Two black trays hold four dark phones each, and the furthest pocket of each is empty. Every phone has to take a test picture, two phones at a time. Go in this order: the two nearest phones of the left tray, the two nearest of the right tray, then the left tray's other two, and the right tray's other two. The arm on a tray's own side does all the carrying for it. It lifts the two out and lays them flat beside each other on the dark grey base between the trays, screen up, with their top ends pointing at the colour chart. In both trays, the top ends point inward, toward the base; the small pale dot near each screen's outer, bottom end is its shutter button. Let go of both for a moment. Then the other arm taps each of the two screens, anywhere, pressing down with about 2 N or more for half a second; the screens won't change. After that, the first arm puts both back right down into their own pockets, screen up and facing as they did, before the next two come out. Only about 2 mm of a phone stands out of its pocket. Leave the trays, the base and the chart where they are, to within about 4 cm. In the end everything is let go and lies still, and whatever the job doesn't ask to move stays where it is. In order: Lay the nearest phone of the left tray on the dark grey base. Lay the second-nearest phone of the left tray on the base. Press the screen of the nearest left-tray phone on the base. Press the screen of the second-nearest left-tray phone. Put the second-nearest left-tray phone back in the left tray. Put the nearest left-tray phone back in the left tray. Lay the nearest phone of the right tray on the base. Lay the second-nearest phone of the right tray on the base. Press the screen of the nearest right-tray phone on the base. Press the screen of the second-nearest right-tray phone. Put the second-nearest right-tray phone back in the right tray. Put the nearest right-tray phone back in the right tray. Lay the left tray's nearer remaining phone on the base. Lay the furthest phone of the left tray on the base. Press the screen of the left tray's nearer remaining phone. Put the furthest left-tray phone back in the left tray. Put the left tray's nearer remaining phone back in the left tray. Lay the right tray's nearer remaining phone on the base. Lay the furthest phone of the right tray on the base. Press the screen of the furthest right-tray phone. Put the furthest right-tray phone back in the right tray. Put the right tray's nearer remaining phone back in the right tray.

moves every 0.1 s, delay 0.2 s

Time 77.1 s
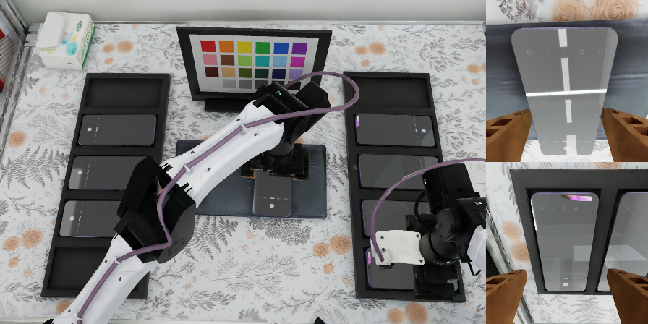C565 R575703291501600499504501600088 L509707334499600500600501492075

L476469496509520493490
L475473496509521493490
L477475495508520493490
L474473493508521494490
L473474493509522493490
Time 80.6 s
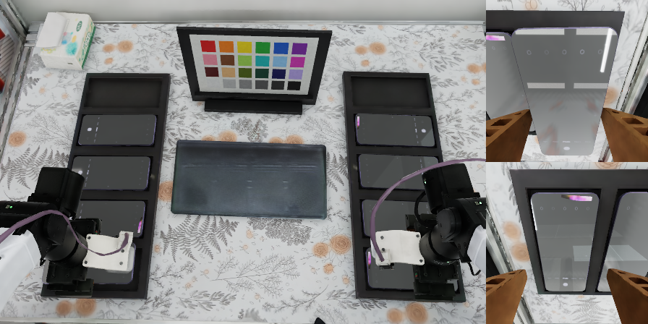C565 R575703291501600499504501600088 L426703290501600501501501400075

L502509504505501498490
L502510503505501498490
L502509503504501498490
L502507502504501498490
L502504503504501498490
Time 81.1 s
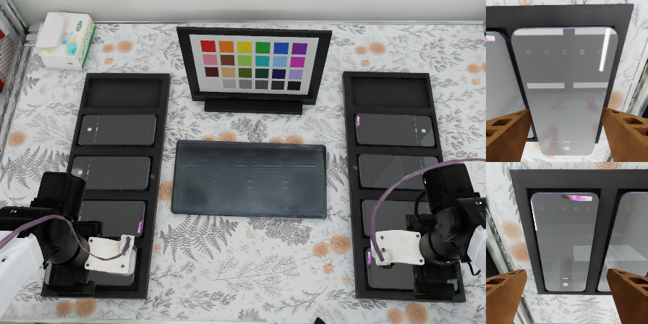C565 R575703291501600499504501600088 L426707290501600502500502400075

L502502502504501498490
L502501502504501498490
L502501501503501498490
L502502501503501498490
L502501501503501498490
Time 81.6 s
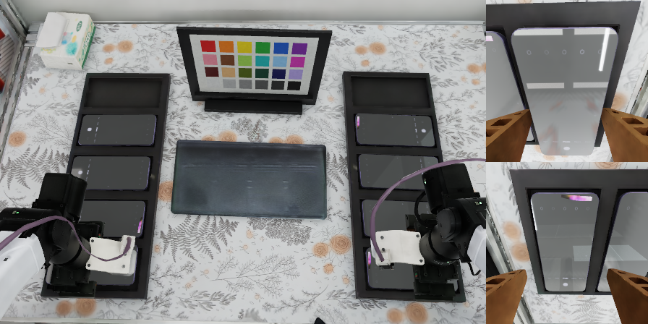C565 R575703291501600499504501600088 L426707291501600503500503400075

L502499501503501498490
L503498502503500498490
L502498502
hold
hold
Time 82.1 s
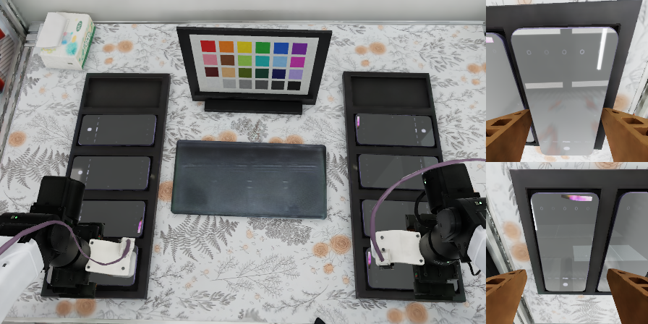C565 R575703291501600499504501600088 L426707291502600506499506400075

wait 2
L499502499498500500490
L498504498497500500490
L499506496495500500490
L499508495494500501490
L500509494493500501490
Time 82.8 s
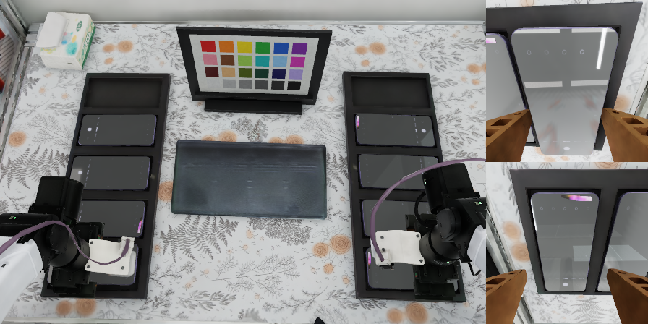C565 R575703291501600499504501600088 L426708291503600505500505400075

L500508494493500501490
L500508494493500501490
L500508493493500501490
L500508493493500501490
L500508493493500501490
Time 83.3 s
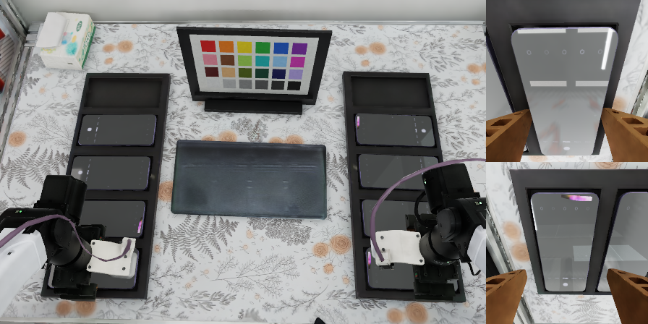C565 R575703291501600499504501600088 L426710290502600498500498400075

L500508491492500501490
L500500500500500500490
hold
L500500499
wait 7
L500500499499500500514
L500500499499500500514
